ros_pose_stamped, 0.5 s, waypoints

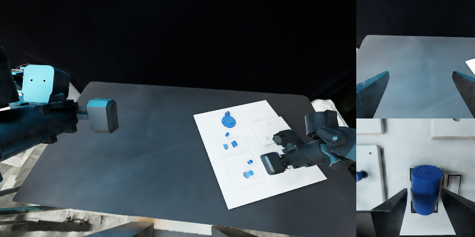R 313 -321 39, 13 4 -99, 27 -96 0, 44. L 352 243 282, 77 -2 -64, -2 -100 0, 85. Camera 159 27 541, 54 3 -84, 4 -100 0
right_pose: {position: {x: 0.3134, y: -0.3210, z: 0.0393}, orientation: {x: -0.989, y: -0.134, z: -0.066, w: 0.010}}
right_gripper: {position: 0.0440}
left_pose: {position: {x: 0.3524, y: 0.2434, z: 0.2825}, orientation: {x: 0.904, y: -0.010, z: 0.427, w: 0.007}}
left_gripper: {position: 0.0854}

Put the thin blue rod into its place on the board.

right_pose: {position: {x: 0.3146, y: -0.3228, z: 0.0608}, orientation: {x: -0.989, y: -0.134, z: -0.066, w: 0.010}}
right_gripper: {position: 0.0393}
left_pose: {position: {x: 0.3523, y: 0.2436, z: 0.2825}, orientation: {x: 0.904, y: -0.009, z: 0.427, w: 0.007}}
left_gripper: {position: 0.0860}
